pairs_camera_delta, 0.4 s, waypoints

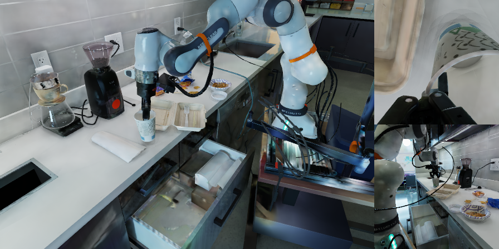R -169 -21 961, -12 85 52, 16 53 -83, 50. Camera 630, 0 -83 -56

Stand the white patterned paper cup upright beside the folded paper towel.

position x=+25 y=+10 z=+13 rotation rx=+0.1 ry=+0.0 rz=+1.8 grip=-1
